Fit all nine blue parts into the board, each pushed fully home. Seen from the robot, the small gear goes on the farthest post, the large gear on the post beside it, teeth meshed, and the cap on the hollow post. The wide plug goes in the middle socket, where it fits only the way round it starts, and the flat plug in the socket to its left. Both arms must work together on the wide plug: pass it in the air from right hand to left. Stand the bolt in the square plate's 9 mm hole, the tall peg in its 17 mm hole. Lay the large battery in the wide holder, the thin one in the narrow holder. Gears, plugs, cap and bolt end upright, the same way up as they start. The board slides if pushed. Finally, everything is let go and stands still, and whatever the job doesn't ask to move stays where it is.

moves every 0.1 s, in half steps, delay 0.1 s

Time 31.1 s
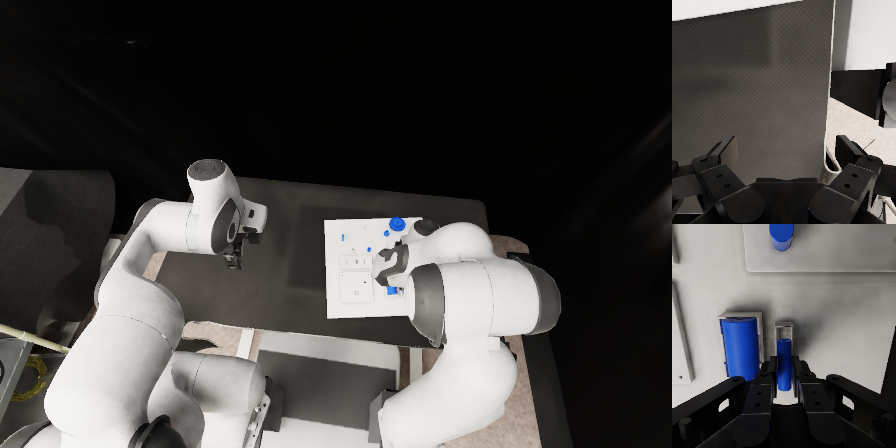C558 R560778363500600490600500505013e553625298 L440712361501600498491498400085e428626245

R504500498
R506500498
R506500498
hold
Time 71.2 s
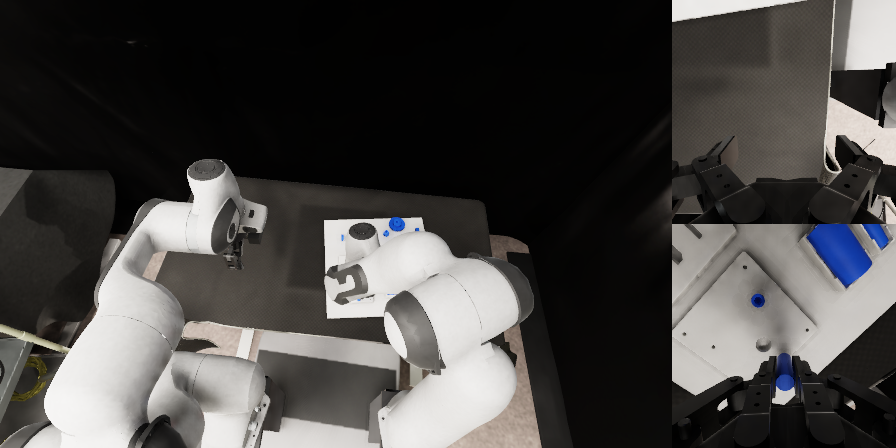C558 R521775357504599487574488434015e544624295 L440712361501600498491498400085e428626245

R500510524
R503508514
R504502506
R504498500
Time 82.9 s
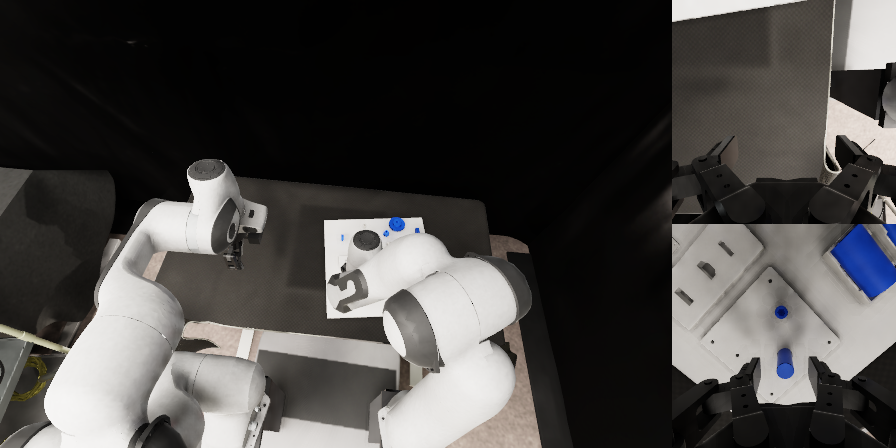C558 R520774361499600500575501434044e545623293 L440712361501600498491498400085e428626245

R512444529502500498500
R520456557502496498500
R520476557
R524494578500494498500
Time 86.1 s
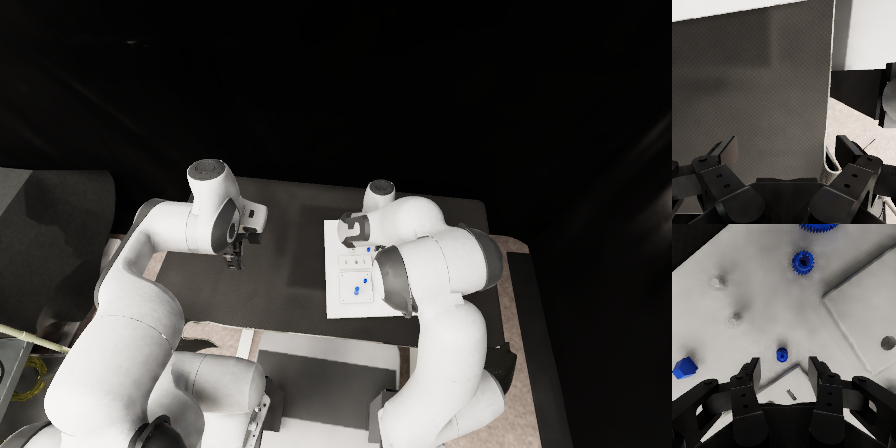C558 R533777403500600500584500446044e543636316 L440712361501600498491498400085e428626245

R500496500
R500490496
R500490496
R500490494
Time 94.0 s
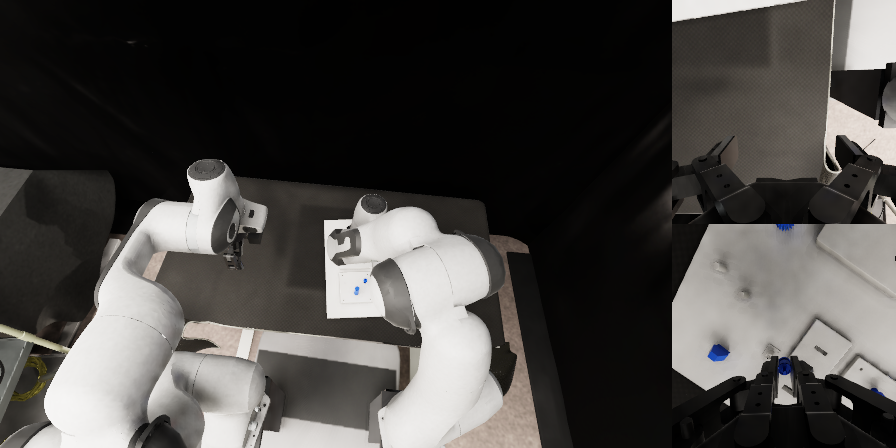C558 R521773397495599514557514419011e541632309 L440712361501600498491498400085e428626245

R490514501506510500490
R492518505506508500490
R495518508506508500490
R493520515504506500490
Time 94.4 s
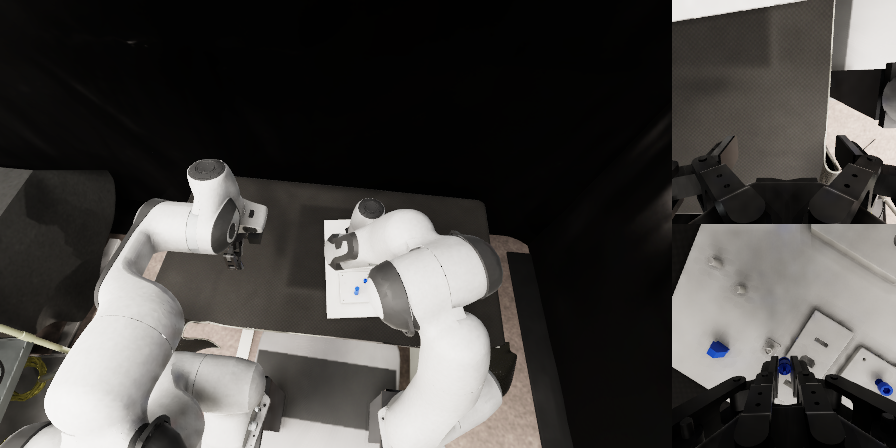C558 R520773396495599515555515418011e540632309 L440712361501600498491498400085e428626245

R493524519504506500490
R492526523504504500490
R492528527
R490526525
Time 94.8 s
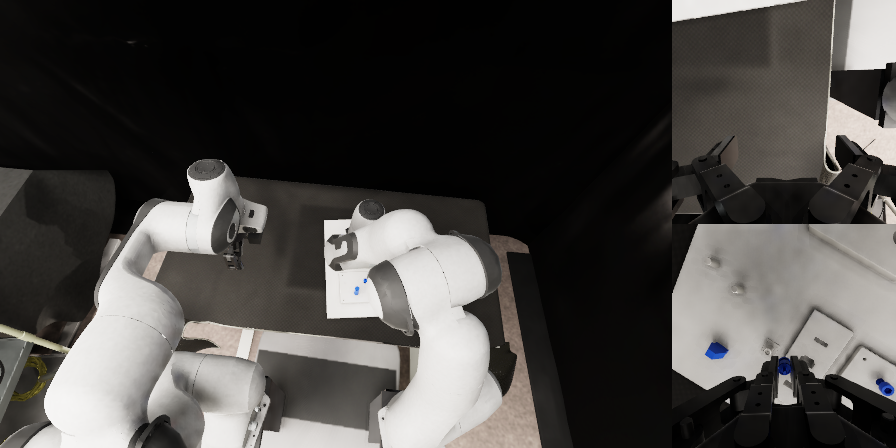C558 R520774396494599515554516417011e539632309 L440712361501600498491498400085e428626245

R490522525
R490518527
R492516527
R492516527
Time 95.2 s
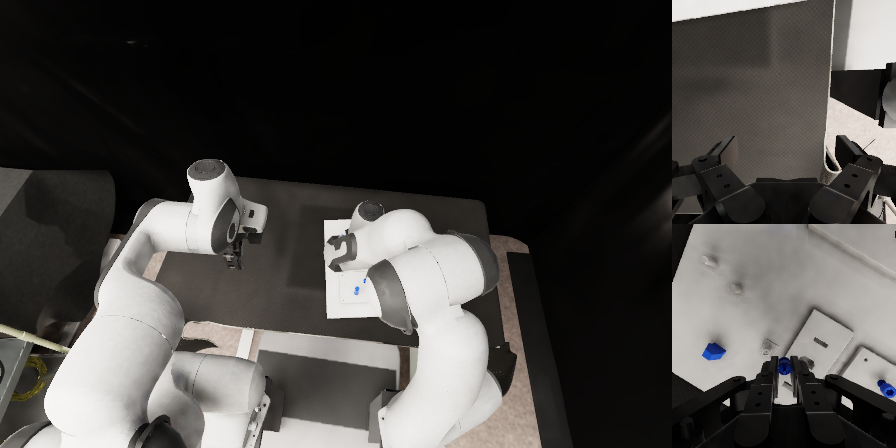C558 R520775396495599515554516417011e539633310 L440712361501600498491498400085e428626245

R492516523
R493514517
R495510508
R498502502
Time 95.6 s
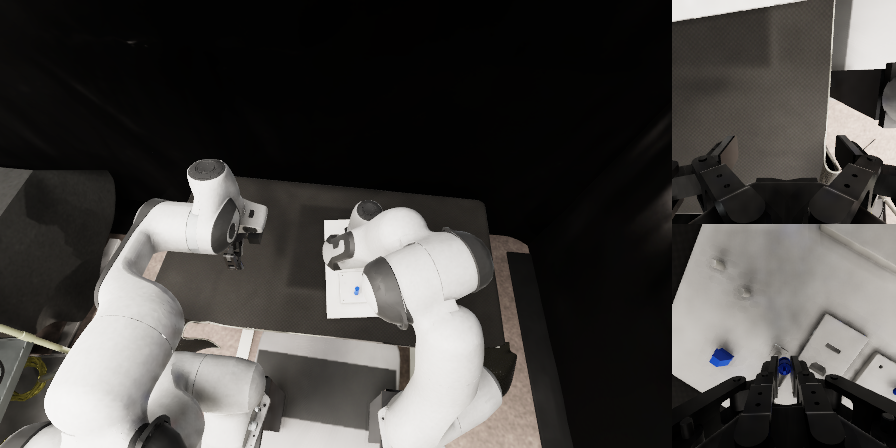C558 R519778399495598517554517417011e538634312 L440712361501600498491498400085e428626245

R498496498
R500492496
R502494496
R502494496
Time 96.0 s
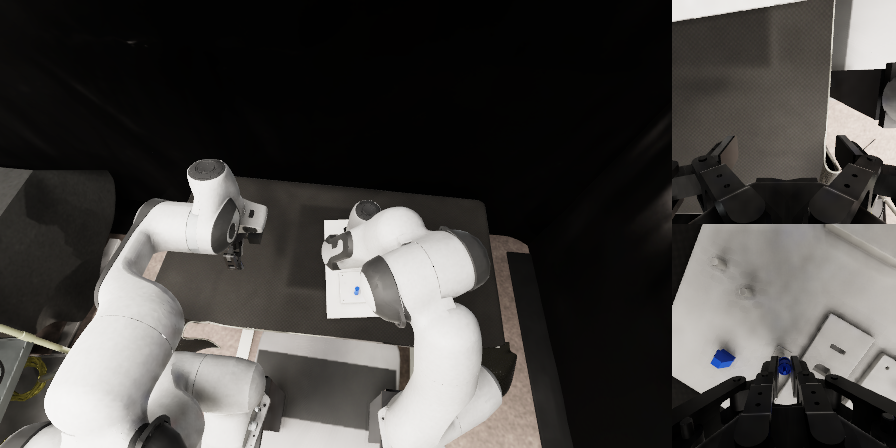C558 R518778399495598517553517417012e537635313 L440712361501600498491498400085e428626245

R504494496
R504494496
R504494496
R504494496
R504494496
R504494496
R504496496
R504498494
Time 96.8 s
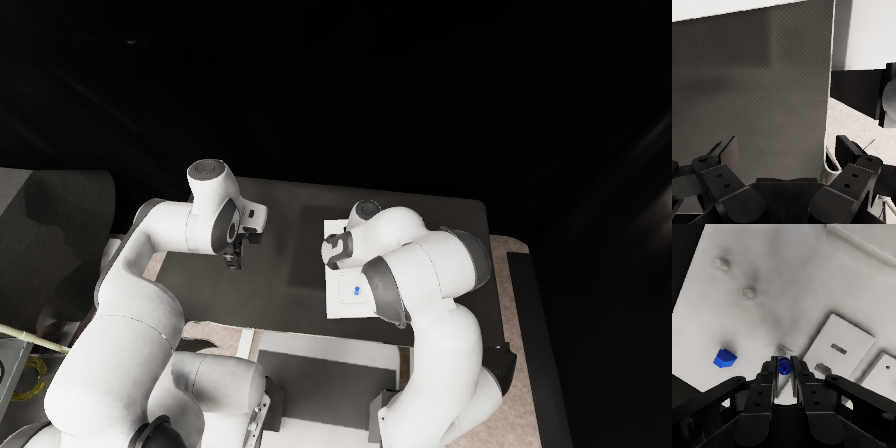C558 R518777400495598517553517417012e537635313 L440712361501600498491498400085e428626245

R503500492
R501500492
R502500494
hold
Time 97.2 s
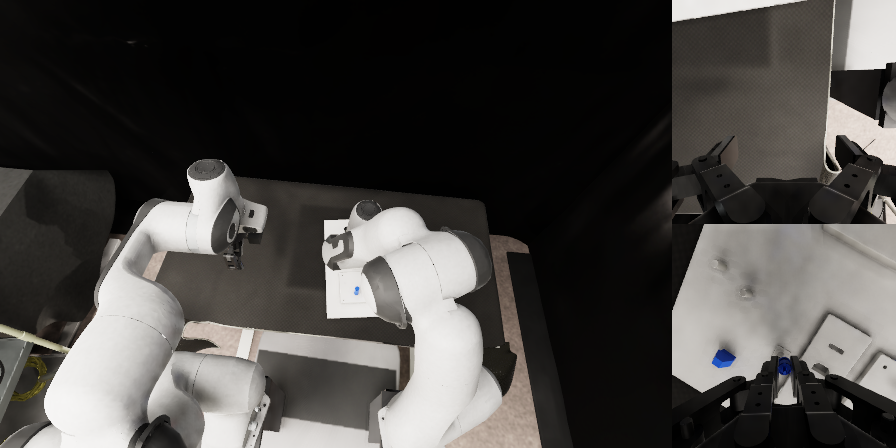C558 R519777399495598517553517417012e537635313 L440712361501600498491498400085e428626245

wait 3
R498502502
R498504502
R498504502
R498506504
R498506506
R498508506
R498508506
R499510508
R499510508
R497510510
R497512510
R497512512
R497514512
R497514514
R497516516
R495518518
R495518518
R495520518
R495520518
R495520518
R496518520
R496518520
R495518518
R495514516
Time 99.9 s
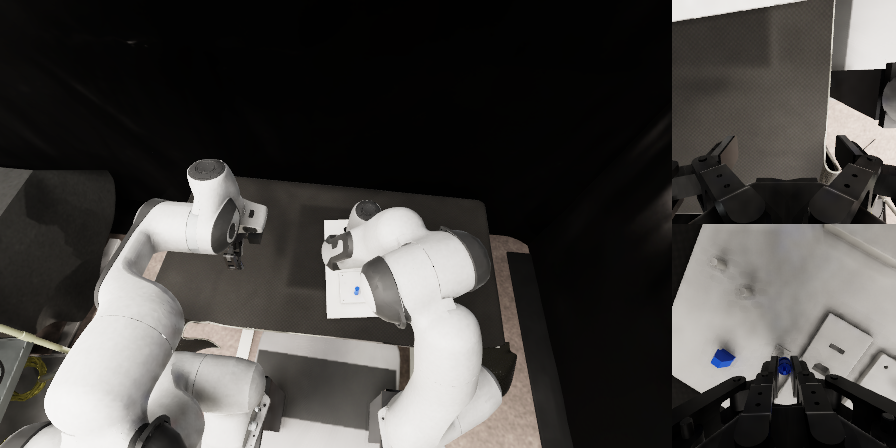C558 R518778400495598517553517417012e537635313 L440712361501600498491498400085e428626245

R497510510
R498510504
hold
hold
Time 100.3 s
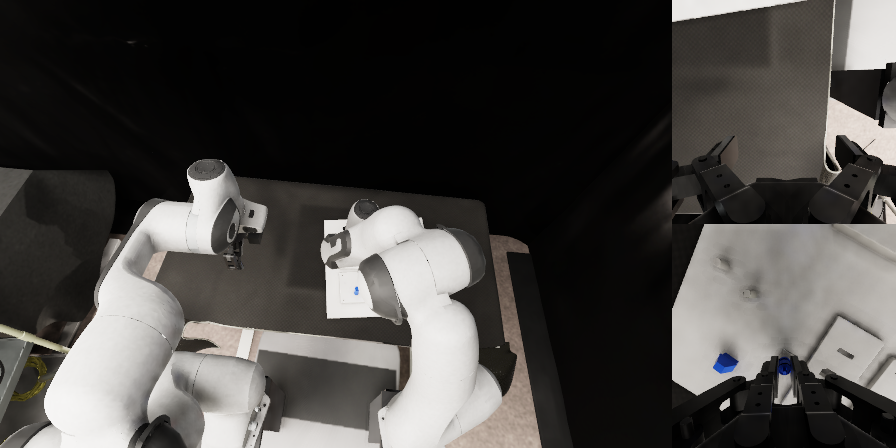C558 R518780401495599517553516417012e536637315 L440712361501600498491498400085e428626245

hold
R500502500498500500490
R500504500496500498490
R500504500492500497490
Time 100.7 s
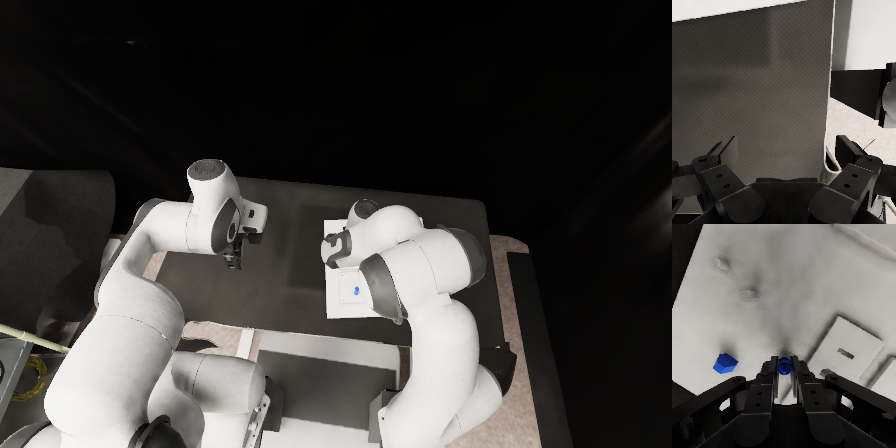C558 R518780401495599516553516417012e537637315 L440712361501600498491498400085e428626245

R500506500490500497490
R500506500490500495490
R500506500492500495490
R500506502492500495490
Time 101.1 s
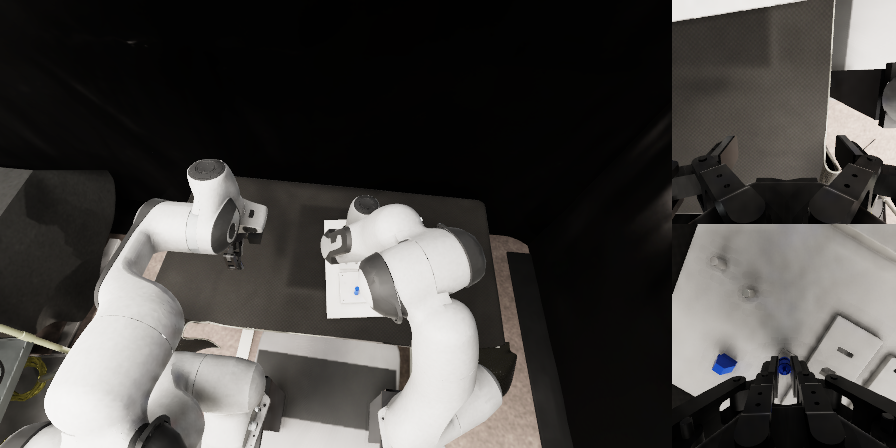C558 R518780401495599511553512416012e537637316 L440712361501600498491498400085e428626245

R500506502491500493490
R500506502491500493490
R500506502491500493490
R500506502491498491490
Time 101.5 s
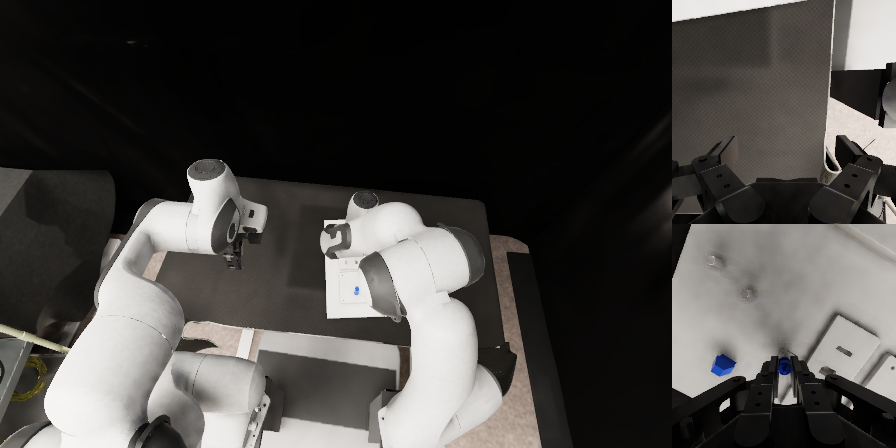C558 R518780401496600506553508415012e536638316 L440712361501600498491498400085e428626245

R500506502491498491490
R500506502491498491490
R500506502491498491490
R500504500493498490490
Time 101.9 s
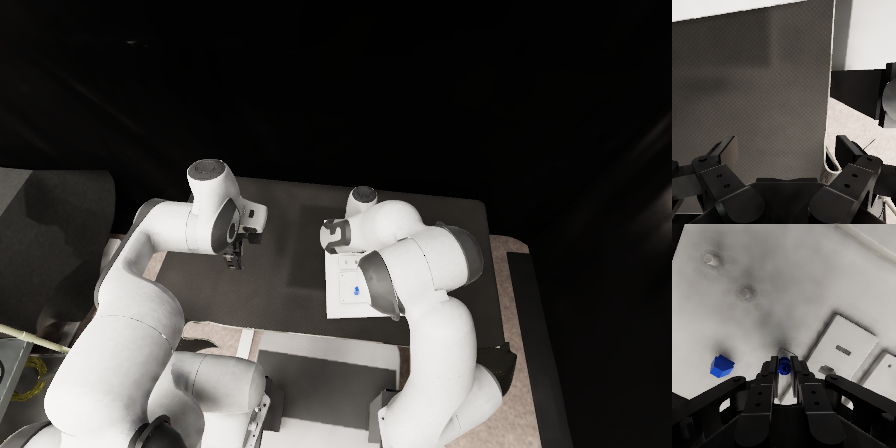C558 R518780402496600501553503415012e536638317 L440712361501600498491498400085e428626245

R500504500497498492490
R500504500499498492490
R500504500501498492490
R500504498501498492490
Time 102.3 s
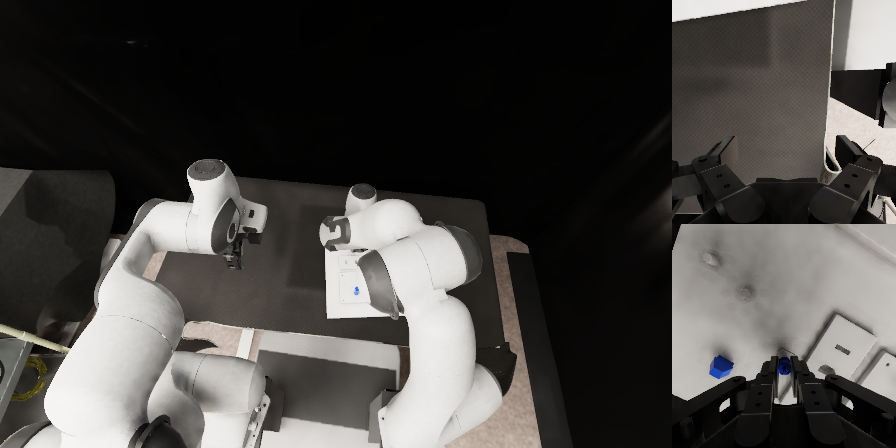C558 R518780402497600500553501415012e536639318 L440712361501600498491498400085e428626245

R500504500502500494490
R500504500
R502504500
R502504498
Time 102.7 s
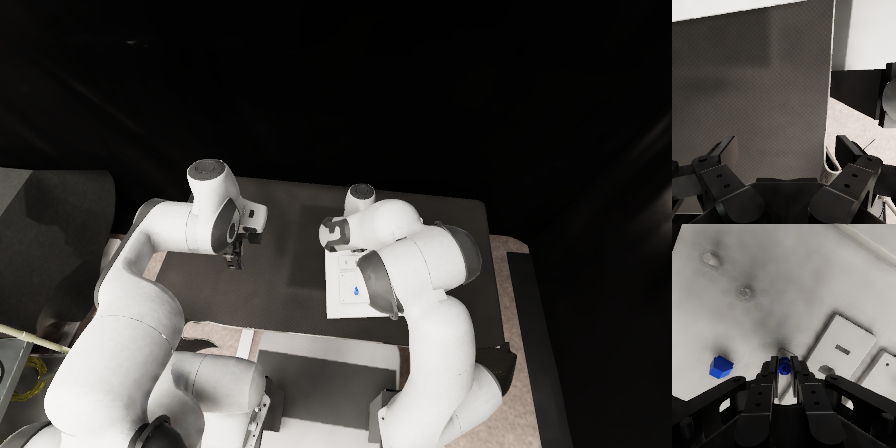C558 R518780402498600500553501415012e536639317 L440712361501600498491498400085e428626245

R502504498
R502504498
R502504500
R502504500
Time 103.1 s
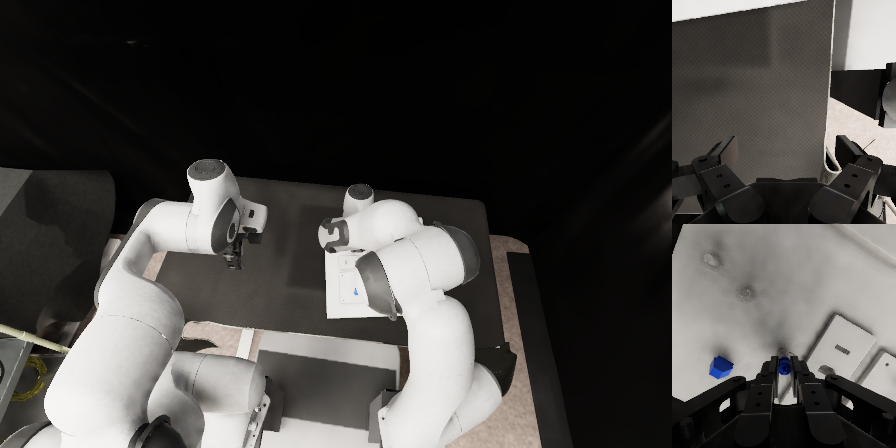C558 R518780402500600500553500415012e535639317 L440712361501600498491498400085e428626245

R502504500
R502504500
R502504500500500498514
R502504500500500498512
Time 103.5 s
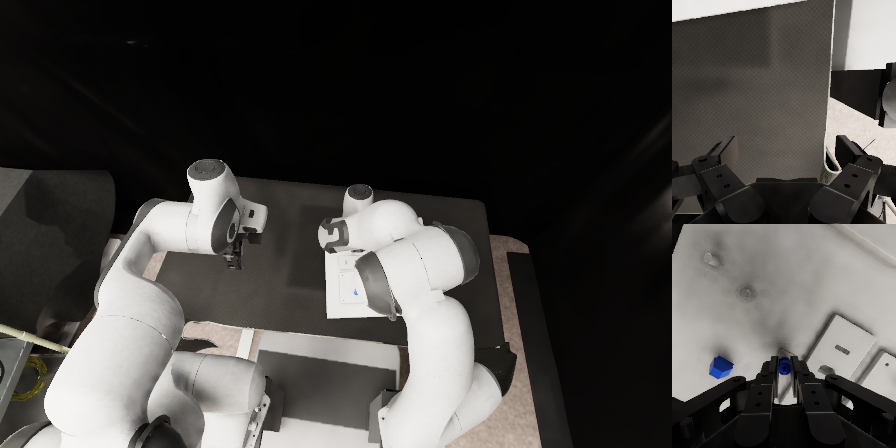C558 R518780402500600500553500415012e535639317 L440712361501600498491498400085e428626245

R502504500500500500512
hold
R504494502
R504486502
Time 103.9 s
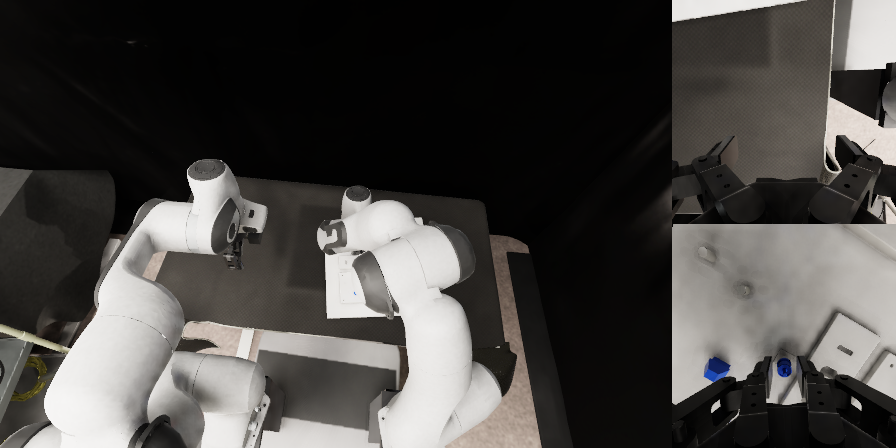C558 R517782401501600500553499415024e534640318 L440712361501600498491498400085e428626245

R506486502
R506486498
R504488496
R502488494
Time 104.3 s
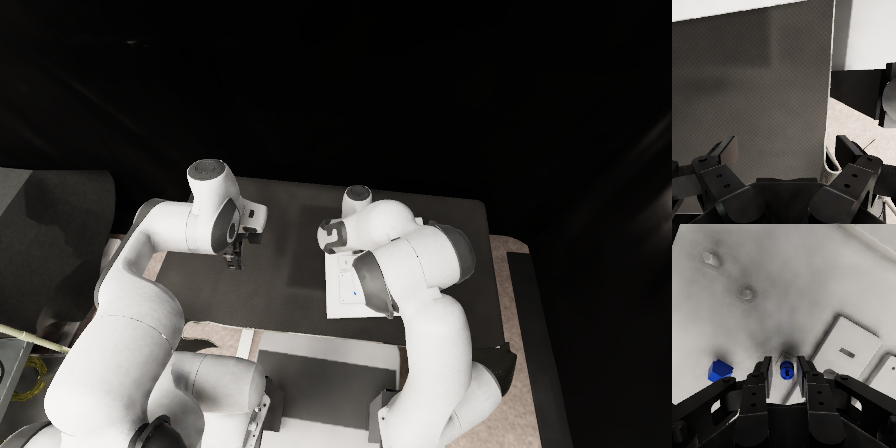C558 R518781402501600500553500415024e534640318 L440712361501600498491498400085e428626245

R502490494
R501494492
R501498488
R501494488
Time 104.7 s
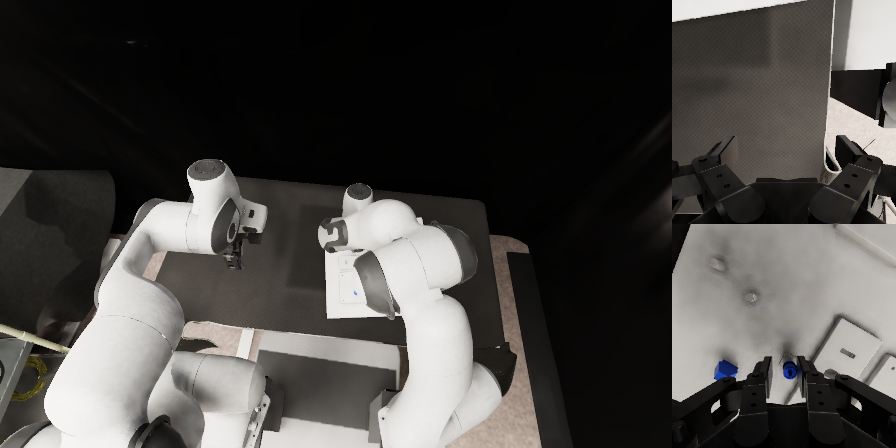C558 R518780403500600501553501415024e535639318 L440712361501600498491498400085e428626245

R499490488
R497476492
R498466494
R500454494
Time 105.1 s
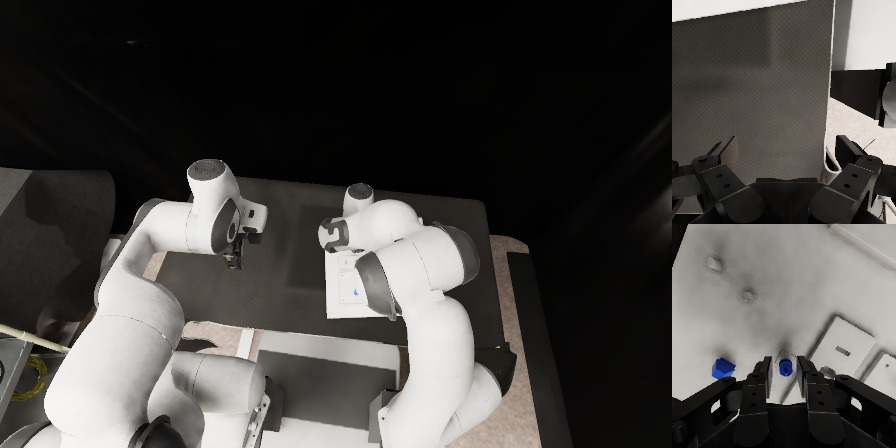C558 R518778402500600501553501415024e535638316 L440712361501600498491498400085e428626245

R502446494
R518450505498510498536
R535458515498524498536
R560474529500540496535
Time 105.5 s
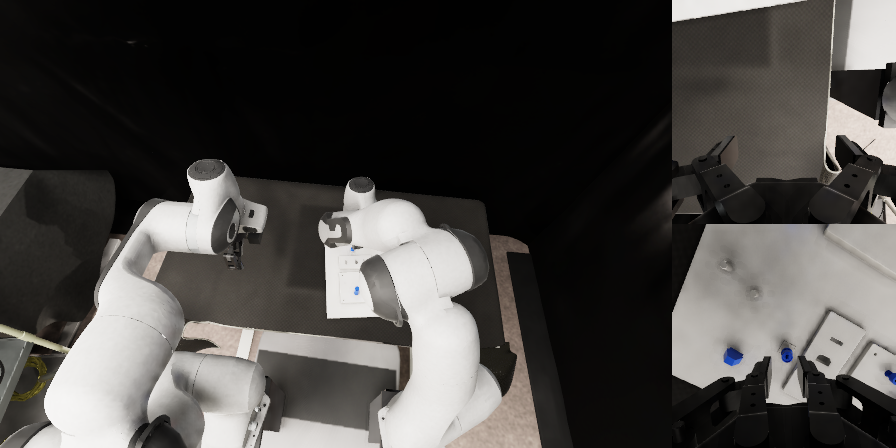C558 R518770403499600500550501413037e537635313 L440712361501600498491498400085e428626245

R574490544500548496523
R580500554498552498512
R579504562498554498500
R576508568498556500500
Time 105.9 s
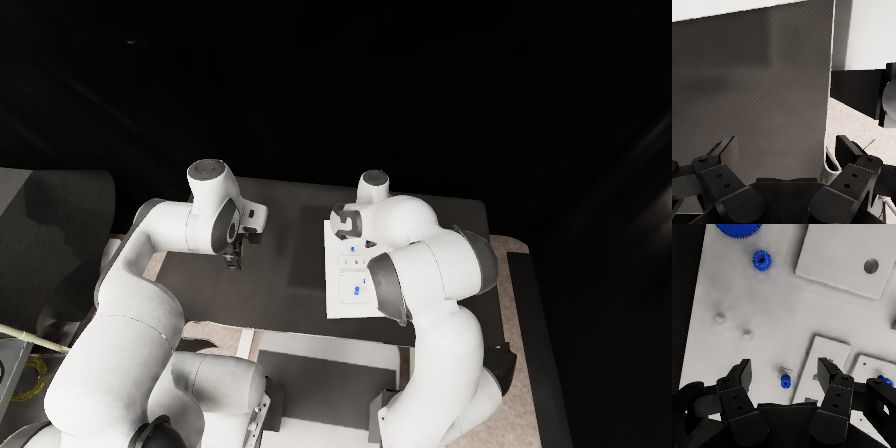C558 R531767407500600501527501404060e540635313 L440712361501600498491498400085e428626245

R570514573498558500500
R566520575498558502500
R566522577498558502500
R566522579498558502500
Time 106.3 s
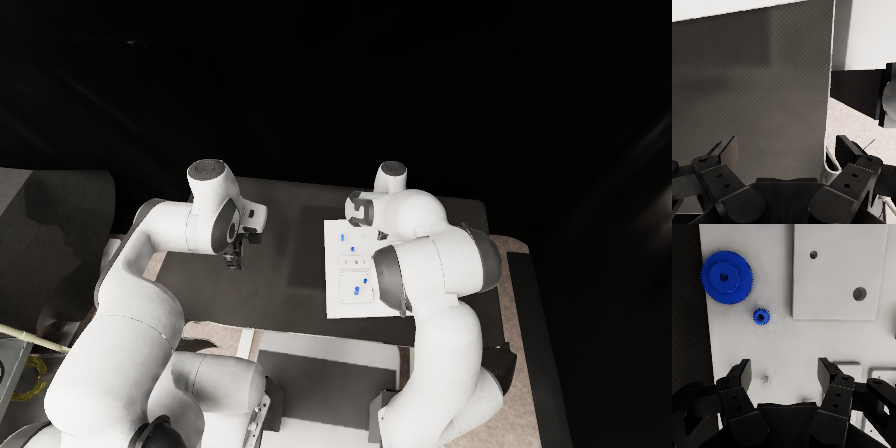C558 R544767414500600501499501400060e542637317 L440712361501600498491498400085e428626245

R568522579498558500500
R543520563498542500500
R537524559498538500500
R528528556500538502500
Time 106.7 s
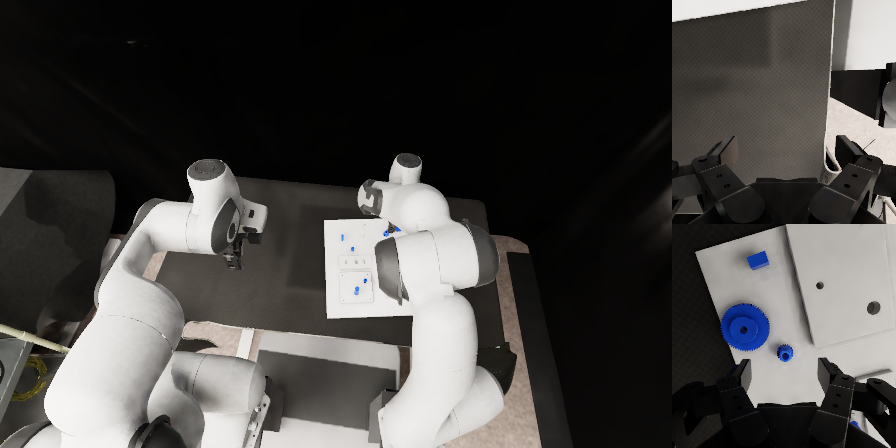C558 R554767421501600500475501403060e544641322 L440712361501600498491498400085e428626245

R520526547500530502500
R520534545500520502500
R517538541498512502500
R515538539498508502500
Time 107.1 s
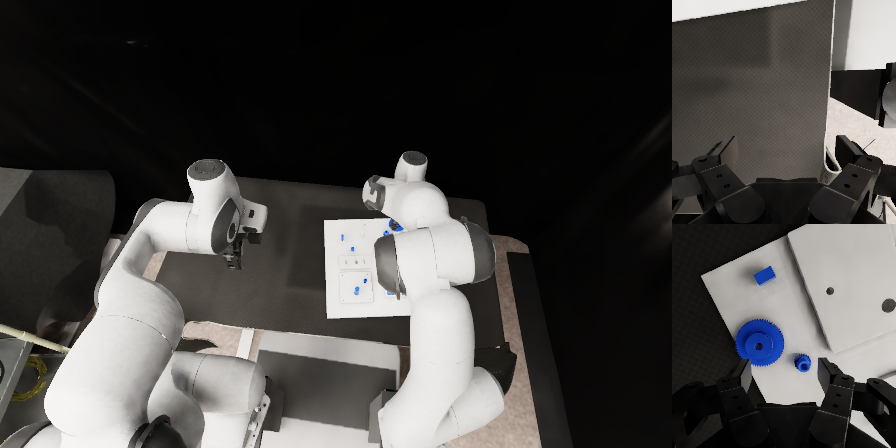C558 R558769425501600501464501407060e544644325 L440712361501600498491498400085e428626245

R513538539498508502500
R507534536
R503532534
R498532530
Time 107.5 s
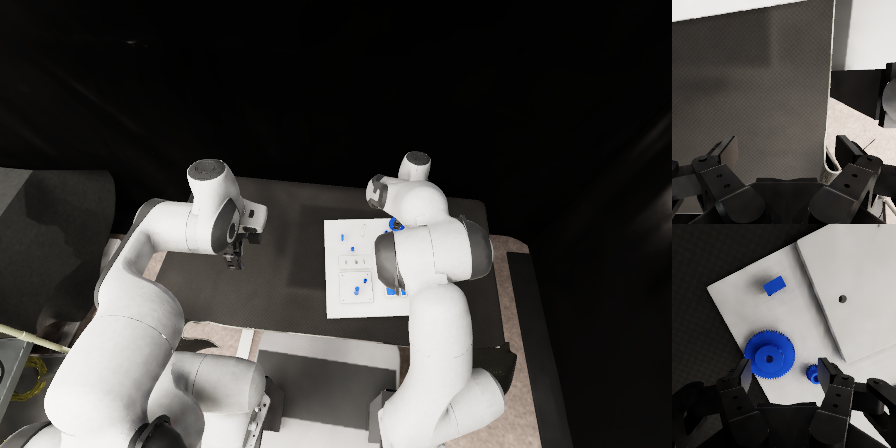C558 R561772427501600500462500407060e545646328 L440712361501600498491498400085e428626245

R498532530
R498534530
R496530528
R492526527
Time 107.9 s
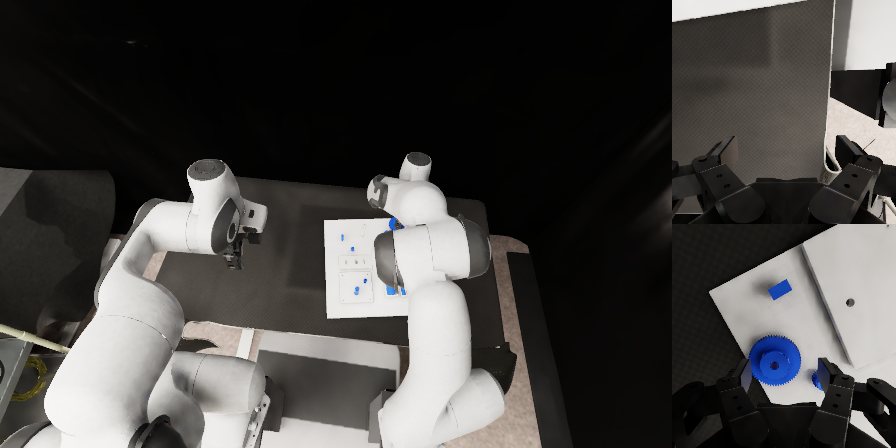C558 R563774427502600500461500408060e545648329 L440712361501600498491498400085e428626245

R490522525
R488518523
R490516521
R493512515
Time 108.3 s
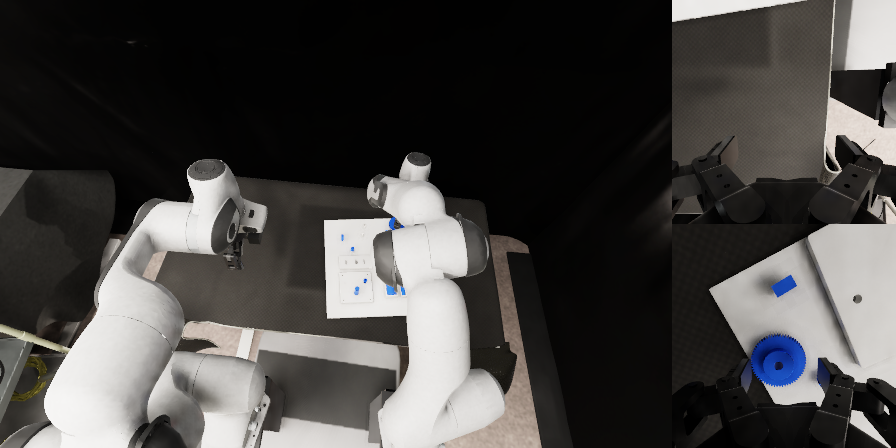C558 R562776429500600500461500408060e544650331 L440712361501600498491498400085e428626245

R499506510
hold
R502496500
R500494496
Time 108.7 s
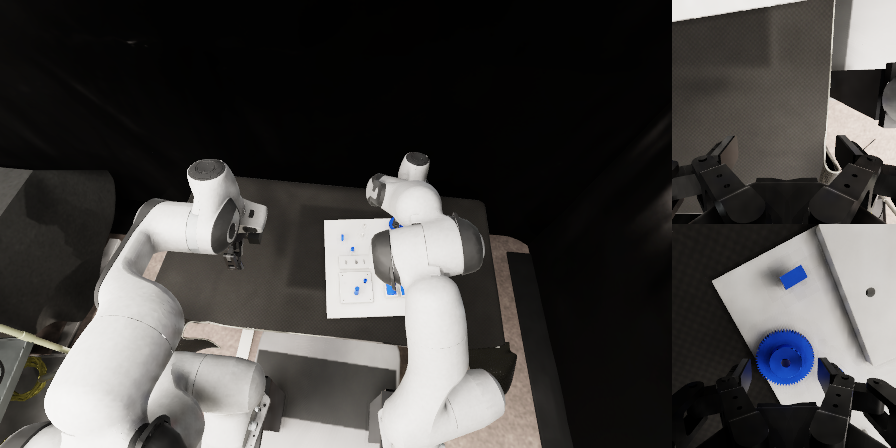C558 R562778431500600500461500408060e544652332 L440712361501600498491498400085e428626245

R500494494
R498494494
R498494494
R498494494
R498494494
R498494494
R498496494
R500496494
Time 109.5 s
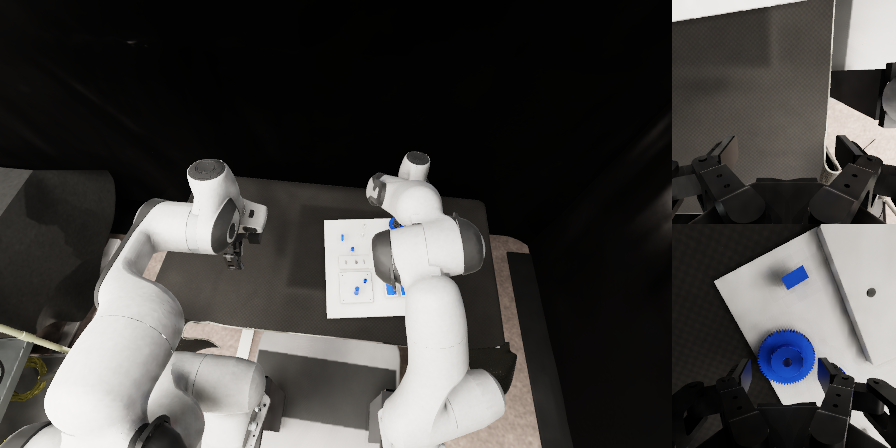C558 R562777431500600500461500408060e544652332 L440712361501600498491498400085e428626245

R500498494
R500500494
R502502494
R500502494
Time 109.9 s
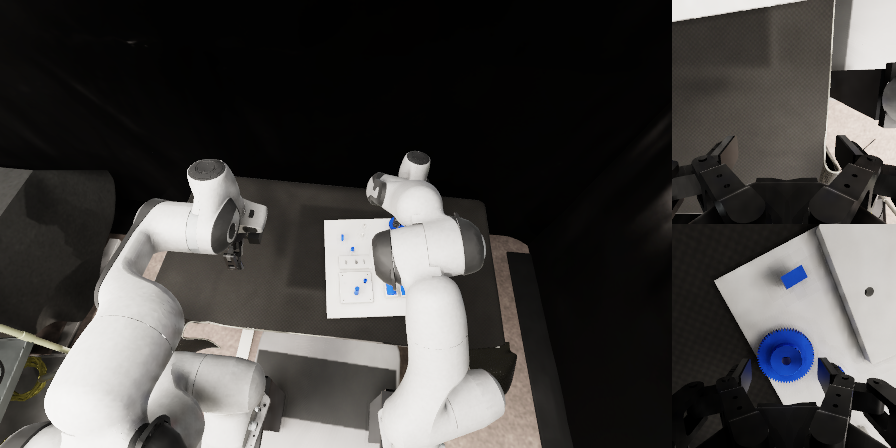C558 R562777431499600500461500408060e544652332 L440712361501600498491498400085e428626245

hold
hold
hold
hold
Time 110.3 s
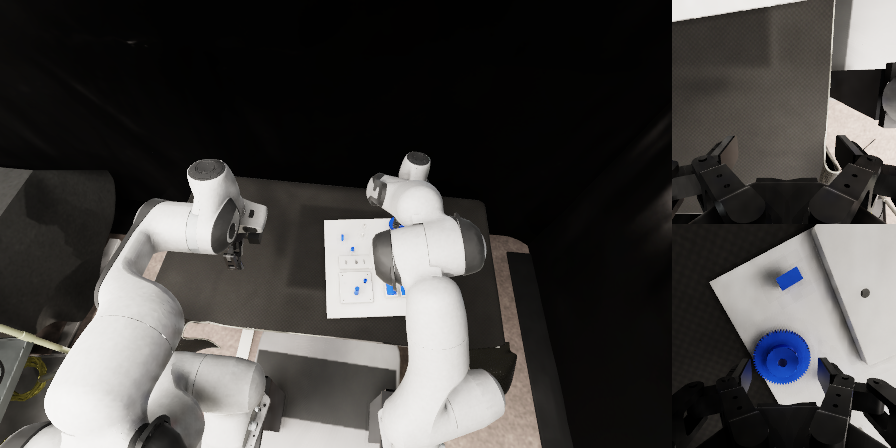C558 R561777430499600500461499408060e544651332 L440712361501600498491498400085e428626245

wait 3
R502508502
R500514502
R500520500
R500518502
R502520504
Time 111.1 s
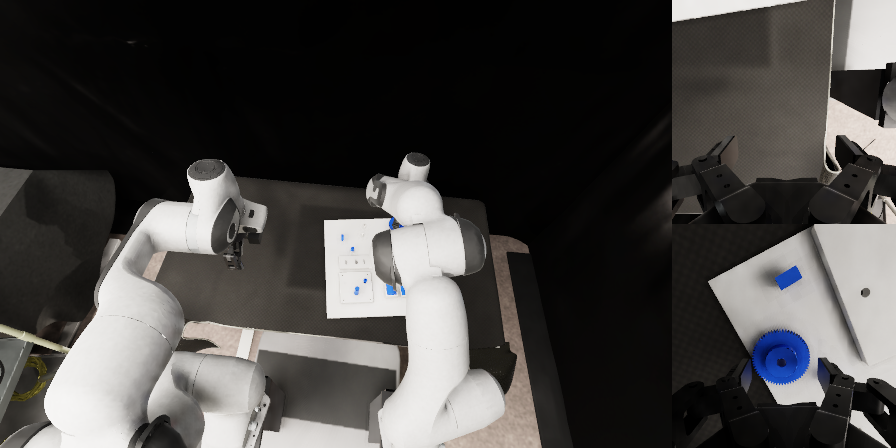C558 R561778430499600500461499408060e544651332 L440712361501600498491498400085e428626245

R502524506
R505524508
R505524508
R505520510
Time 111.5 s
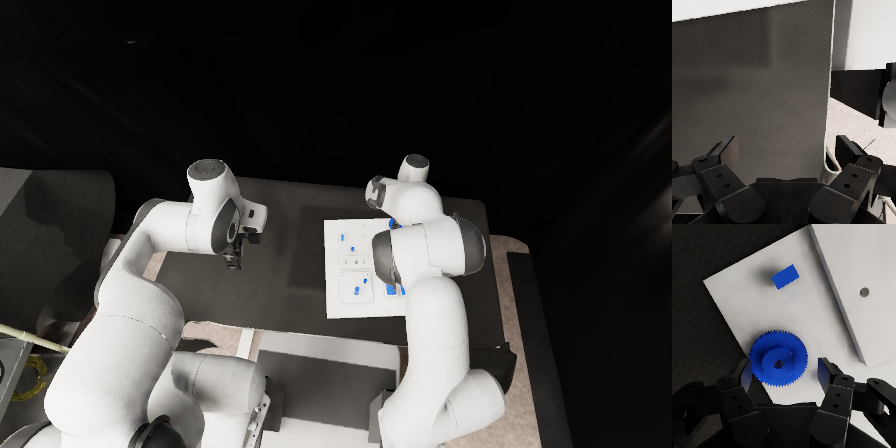C558 R561779429499600500461500408060e544651332 L440712361501600498491498400085e428626245

R505518510
R505516510
R505516510
R505514510
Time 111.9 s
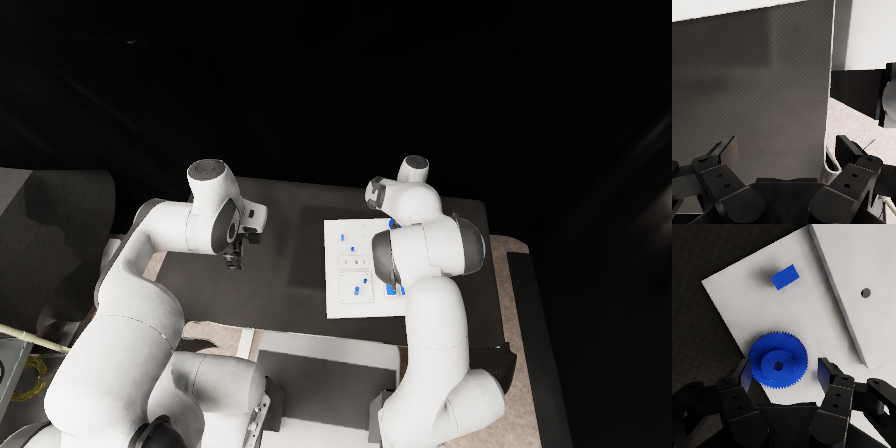C558 R561780429500600500461500408060e544652332 L440712361501600498491498400085e428626245

R503510510
R501506512
R501500512
R499498510
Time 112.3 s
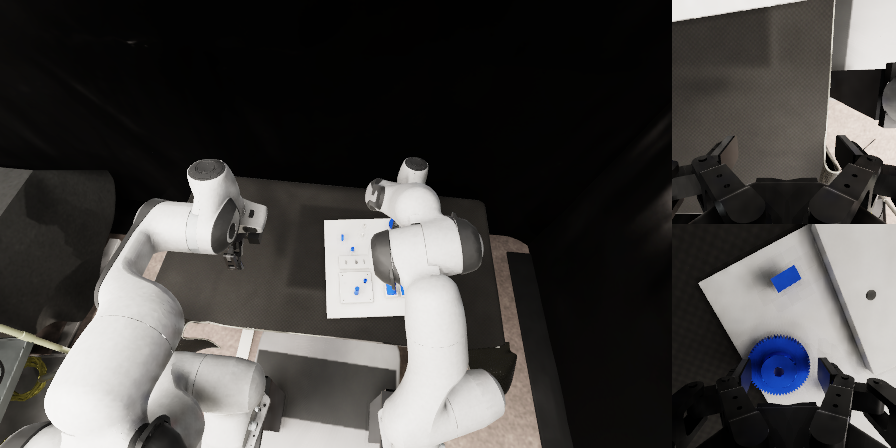C558 R562781430500600500461500408060e544653333 L440712361501600498491498400085e428626245

R498496506
hold
hold
R500500496
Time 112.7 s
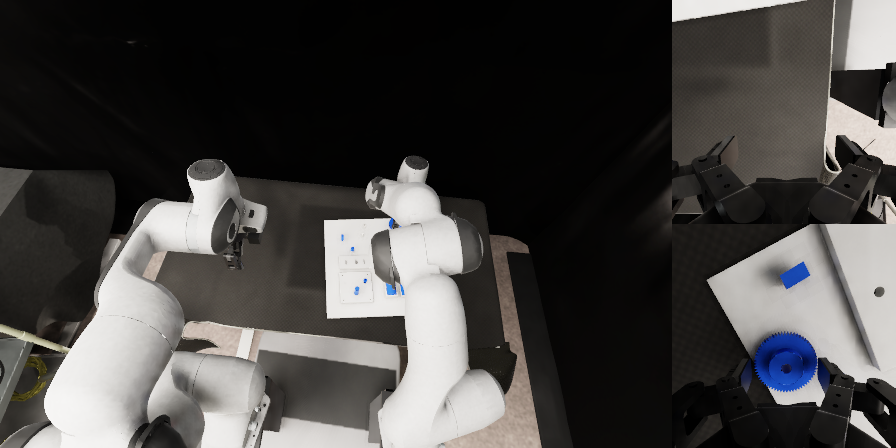C558 R562781431500600501461501408060e544654333 L440712361501600498491498400085e428626245

R500500494
R500500496
hold
hold
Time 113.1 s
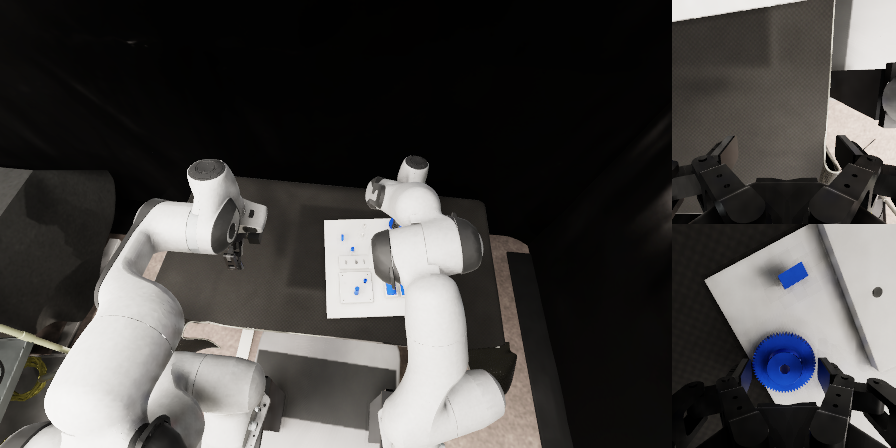C558 R561781431500600500461500408060e544654333 L440712361501600498491498400085e428626245

hold
hold
R500498500500500498460
R500500500500500498460
R500500500500500498460
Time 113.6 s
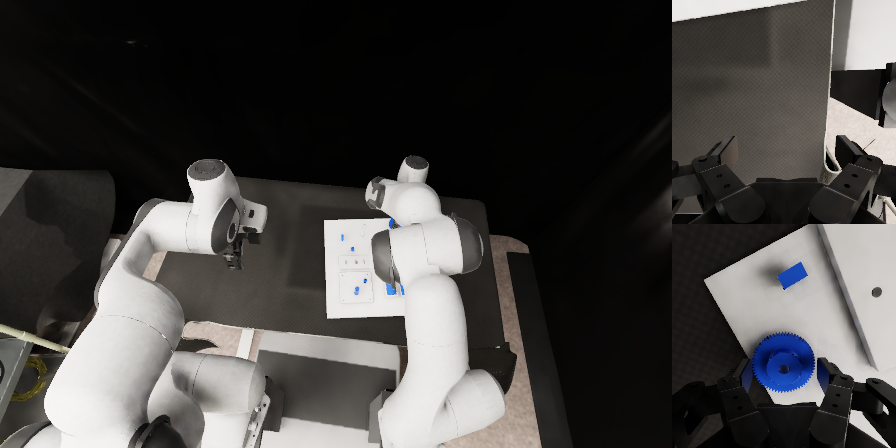C558 R561781431500600500461500408044e544654333 L440712361501600498491498400085e428626245

R500500498500500498460
R500500498500500498469
R500500498500500498469
R500500498500500498469
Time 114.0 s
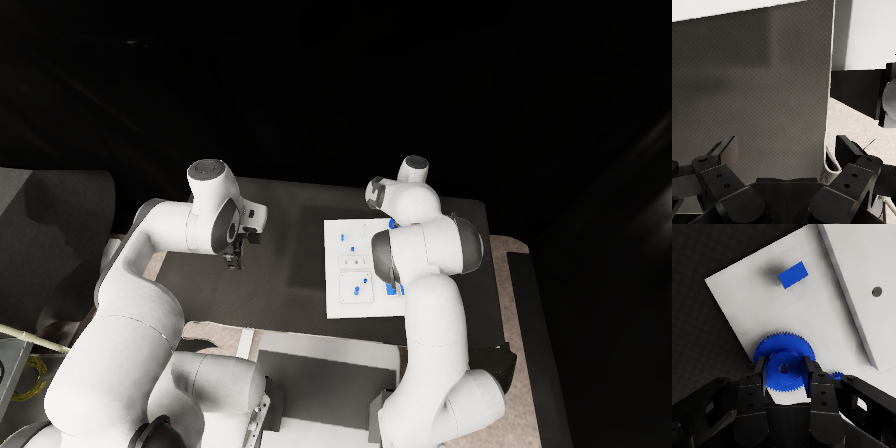C558 R561781431500600500461500408031e544654333 L440712361501600498491498400085e428626245

hold
hold
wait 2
R504500498
R506500498
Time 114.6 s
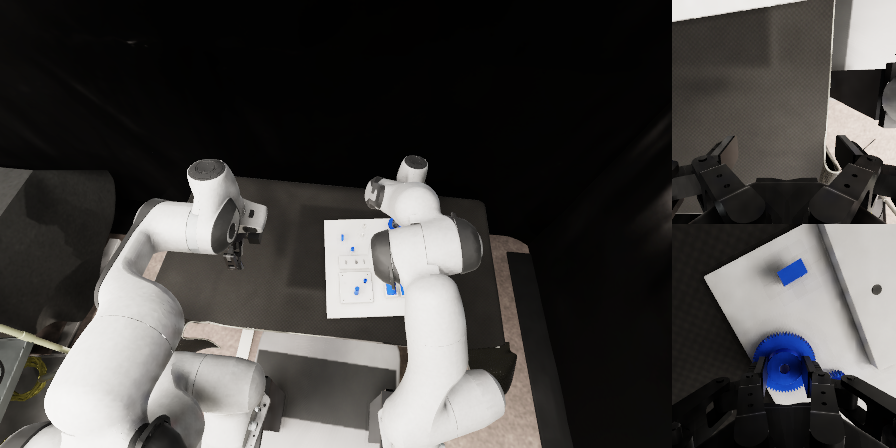C558 R561781431500600500461500408031e544654333 L440712361501600498491498400085e428626245

R506500498
R506500498
R504496498
R504492498
R502484498
R500476498
R487460491502510502490
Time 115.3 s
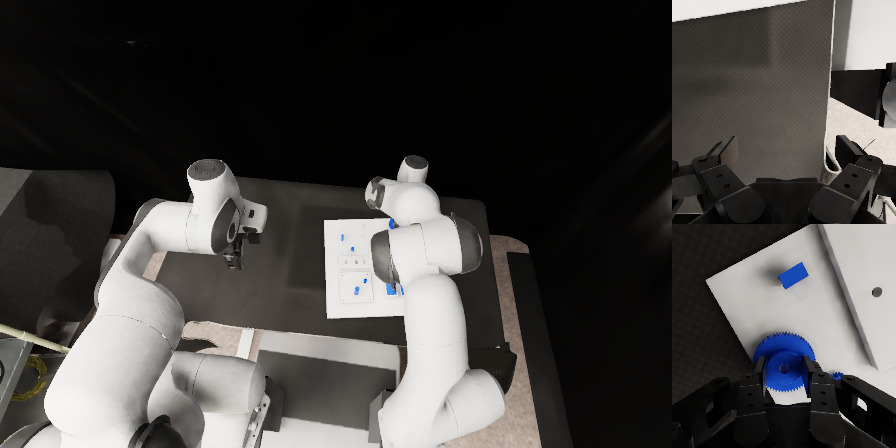C558 R562781431500600500461500408031e544653333 L440712361501600498491498400085e428626245

R475442486504522502490
R454432472504534504490
R436430457504542506490
R421446440507544508490
